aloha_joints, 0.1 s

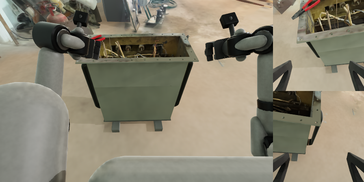R joints -11 24 14 -140 41 89 19, 566 -269 807, 82 -9 -57, 4 -98 22, 89. L joints -11 24 14 -140 40 89 19, 566 270 813, 83 11 -55, -2 -97 -22, 89. Torso joints 500. Base. Camera 63 59 1086, 70 0 -72, 1 -100 0
[-0.194, 0.420, 0.241, -2.443, 0.702, 1.555, 0.339, 0.99, -0.190, 0.426, 0.238, -2.435, 0.710, 1.555, 0.332, 0.99, 0.500, 0.000, 0.000, 0.000]

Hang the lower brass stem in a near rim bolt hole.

[-0.194, 0.420, 0.241, -2.444, 0.702, 1.555, 0.339, 0.99, -0.190, 0.426, 0.238, -2.435, 0.710, 1.555, 0.332, 0.99, 0.500, 0.010, -0.002, 0.000]
